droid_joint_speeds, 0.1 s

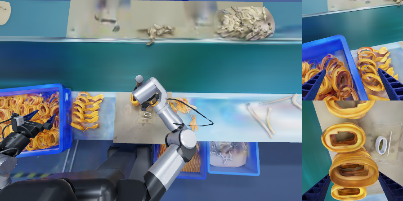R joints -48 -53 33 -92 -65 94 47, 397 -251 113, 0 0 -100, -98 18 0, 89. L joints 25 35 26 -143 56 58 97, 343 311 219, 79 -23 -56, -27 -96 1, 103. Camera 261 -281 970, 15 -1 -99, -6 -100 0

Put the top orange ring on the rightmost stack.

[-0.06, -0.16, -0.09, -0.13, -0.18, 0.16, -0.01, 0.22, 0.00, 0.00, 0.00, 0.00, 0.00, 0.00, 0.00, 0.00]
